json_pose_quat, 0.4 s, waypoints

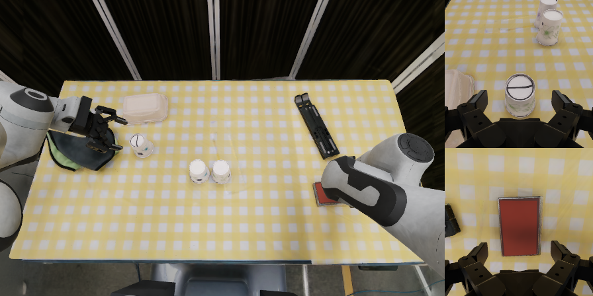R 432 -379 89, -1 0 -100, -99 -14 1, 85. L 546 343 121, 4 -71 -71, -100 -5 0, 85. Camera 224 -20 867, 37 4 -93, 7 -100 -1
{"right": {"position": [0.432, -0.379, 0.089], "rotation": [0.001, 0.755, -0.656, -0.002], "gripper": 0.085}, "left": {"position": [0.546, 0.343, 0.121], "rotation": [0.264, 0.667, -0.639, 0.279], "gripper": 0.085}}

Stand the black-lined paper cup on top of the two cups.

{"left": {"position": [0.548, 0.342, 0.120], "rotation": [0.266, 0.669, -0.637, 0.276]}}
